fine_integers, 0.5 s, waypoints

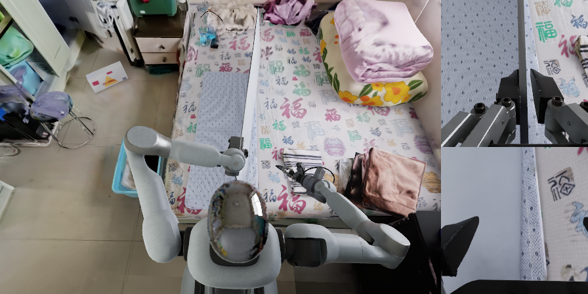R 475 -282 333, 61 56 -56, -9 -65 -75, 98. L 487 -45 531, 60 -17 -78, -14 -98 10, 14. Camera -112 26 1620, 49 3 -87, 3 -100 -1
47515,-28162,33293,-22160,4412,-7018,9840,48704,-4525,53125,28325,-1484,9662,1392

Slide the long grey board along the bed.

47507,-28144,33293,-22163,4401,-7009,9781,50837,-4793,53059,28325,-1469,9669,1415
